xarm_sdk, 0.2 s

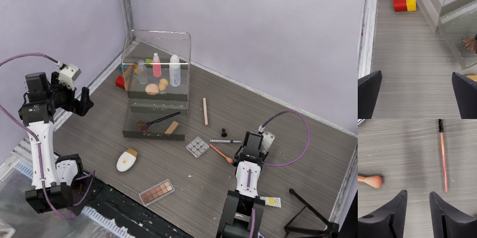R 368 -233 69, 60 -2 -80, -8 -100 -4, 29. L 194 365 275, 87 1 -50, 0 -100 -1, 89. Camera -231 -288 1215, 47 28 -84, 51 -86 0
right.set_servo_cartesian([368.3, -232.6, 69.3, -177.2, -36.5, -6.5])
right.set_gripper_position(279)
left.set_servo_cartesian([194.4, 365.3, 275.2, -178.4, -60.2, -1.4])
left.set_gripper_position(850)

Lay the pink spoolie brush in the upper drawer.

right.set_servo_cartesian([375.7, -243.8, 77.9, -177.6, -40.2, -0.5])
left.set_servo_cartesian([194.4, 365.3, 275.0, -178.4, -60.2, -1.5])
left.set_gripper_position(848)
